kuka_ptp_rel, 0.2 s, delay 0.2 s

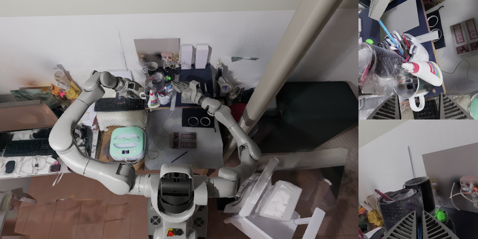R joints -8 -44 -39 -106 74 -28 2, 694 48 545, 65 75 -13, 72 -66 -23, 6. L joints -98 68 140 -100 -34 9 -62, 593 261 567, 41 -34 -85, -87 12 -47, 58. Camera -183 -16 1597, 49 1 -87, 3 -100 0

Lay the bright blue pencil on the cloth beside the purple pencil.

R: PTP_REL {A1 2.26, A2 -1.93, A3 2.52, A4 -0.73, A5 3.95, A6 -3.25, A7 -0.55}
R: GRIP(2.0)
L: GRIP(59.8)
